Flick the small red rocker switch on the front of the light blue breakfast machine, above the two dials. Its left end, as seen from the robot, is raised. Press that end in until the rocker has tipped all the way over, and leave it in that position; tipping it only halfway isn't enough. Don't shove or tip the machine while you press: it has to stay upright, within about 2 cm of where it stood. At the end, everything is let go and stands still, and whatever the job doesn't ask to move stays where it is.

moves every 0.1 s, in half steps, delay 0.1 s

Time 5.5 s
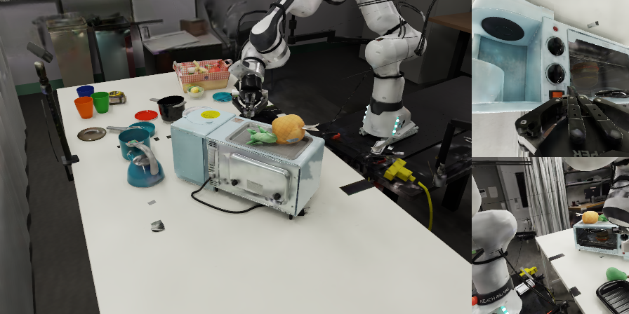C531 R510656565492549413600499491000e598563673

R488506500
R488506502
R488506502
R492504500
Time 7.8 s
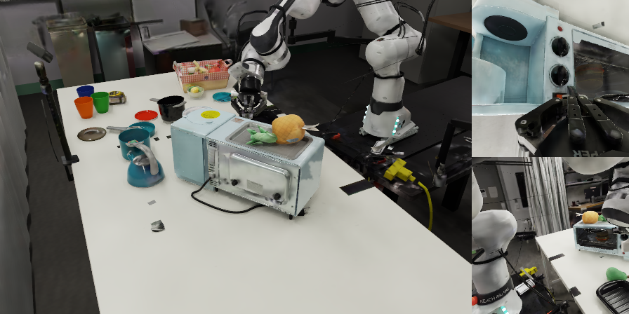C531 R508658563490550414599501489000e597564674

R514492520
R518478542
R524464562
R527446576500498498540
R529434582502496496540
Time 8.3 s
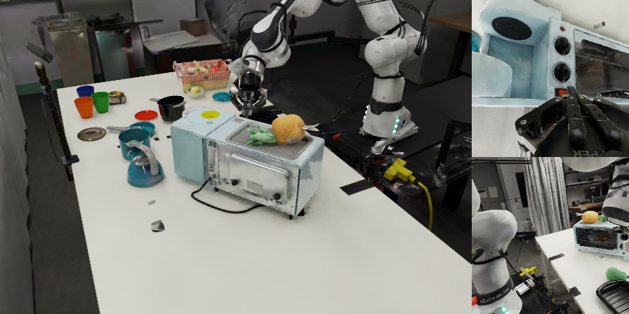C531 R508653569488548413599503488002e601562676

R530452560504496496540
R530476536506496494540
R534498512506496494540
R532508500506494492540
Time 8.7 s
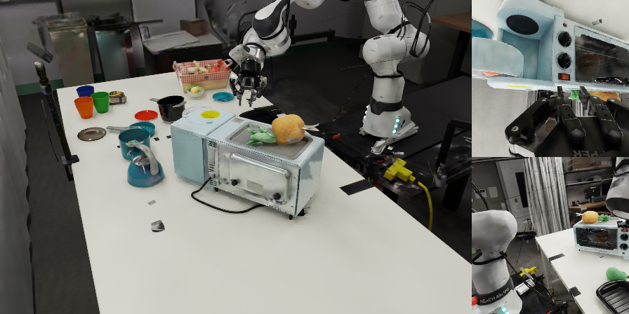C531 R507646577487548413599504487042e608559679

R530508498506496494540
R526506502506496494536
R520504504504496494526
R514502506504498496516
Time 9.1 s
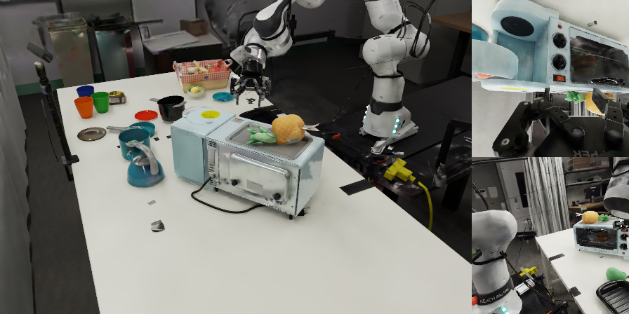C531 R510647576490549413599502489081e609558678

R506500506502500498507
R502498504
hold
hold
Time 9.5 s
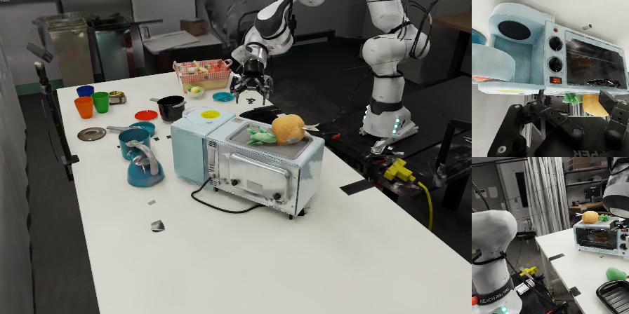C531 R511647577490551415599501489088e610556676

R498498496
R498498496
R498498496
R498498496
R498498496
R498498496
R498498496
R498498498
R498498498
hold
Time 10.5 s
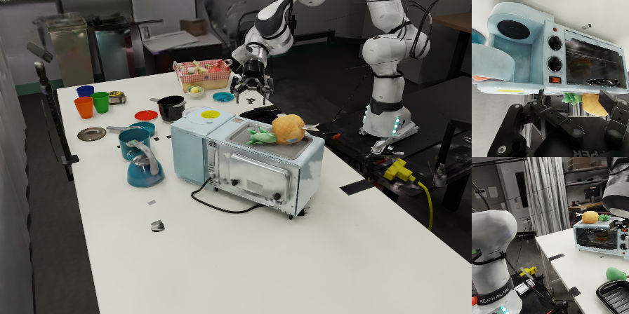C531 R512647577490550414599501489088e610556677

hold
hold
hold
hold
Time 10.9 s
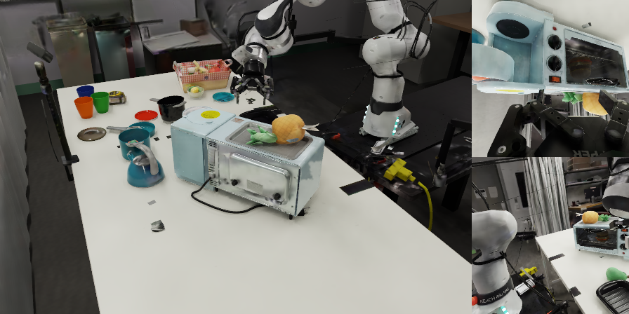C531 R512647576490550414599500489088e610557677

hold
R496500502
R496500502
R496500502
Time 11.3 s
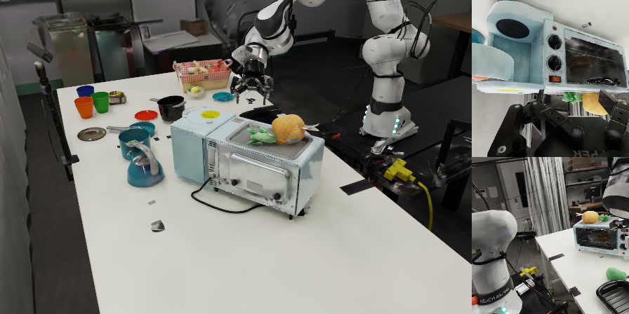C531 R512647576490550414599500489088e610557677

R496500502
hold
hold
hold
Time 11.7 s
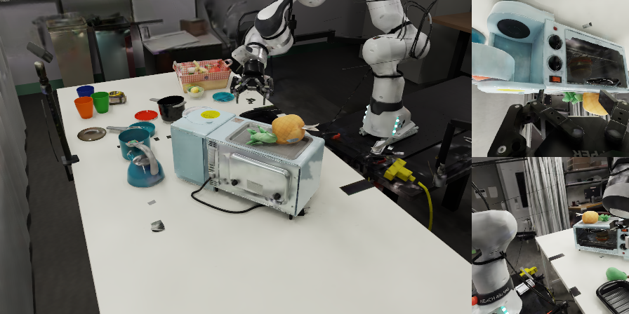C531 R511647577490550414599501489088e610557677

hold
hold
hold
hold
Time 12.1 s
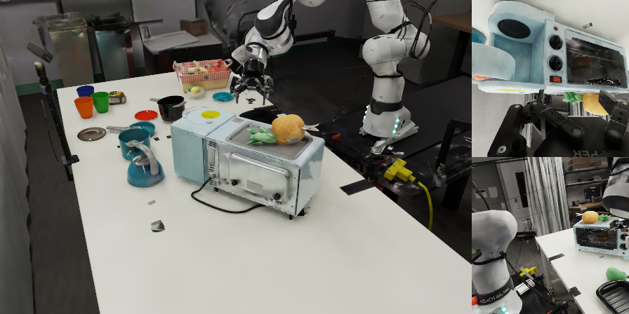C531 R511647577490550414599501489088e610557677

done
